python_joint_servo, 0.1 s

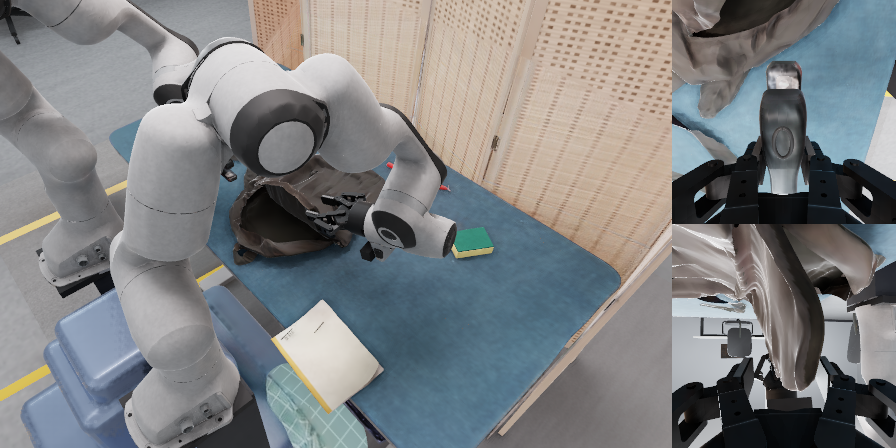R joints -10 21 -2 -132 60 93 -22, 410 -122 157, -23 93 -29, -97 -24 -2, 50. L joints 8 -16 -24 -162 17 141 15, 340 212 138, -1 31 -95, -100 -2 0, 26. Camera -67 -737 942, 44 52 -73, 76 -65 0
right.servo_j([-0.175, 0.363, -0.042, -2.305, 1.046, 1.628, -0.388])
right.gripper.move(0.050)
left.servo_j([0.132, -0.286, -0.411, -2.832, 0.304, 2.457, 0.262])
left.gripper.move(0.026)

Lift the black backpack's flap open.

right.servo_j([-0.169, 0.571, -0.041, -2.043, 1.020, 1.486, 0.006])
left.gripper.move(0.000)
